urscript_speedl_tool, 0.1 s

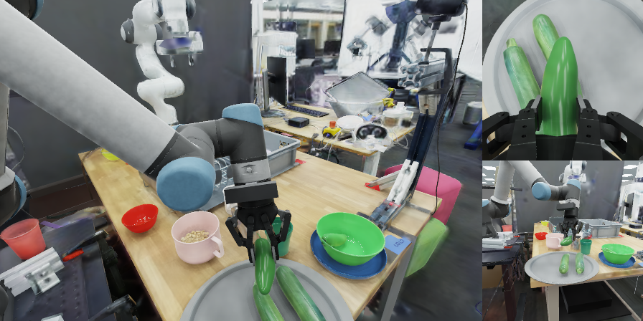R 23 382 358, 10 92 -37, -99 12 3, 32. Camera 506, -3 42 91, 100 6 0

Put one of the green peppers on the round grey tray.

speedl(in_tool([-0.056, 0.080, 0.148, 0.16, 0.10, -1.13]), a=5)
rq_move(255)
